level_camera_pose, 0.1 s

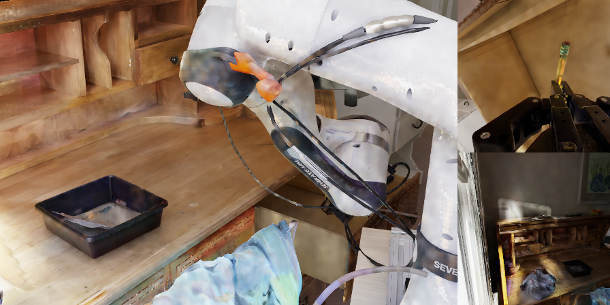R 285 632 1135, 44 73 52, -72 63 -29, 6. Camera 715, 0 40 91, 100 0 0
R571658534544573552428563471006

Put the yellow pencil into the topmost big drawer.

R569661532537581546418552475000
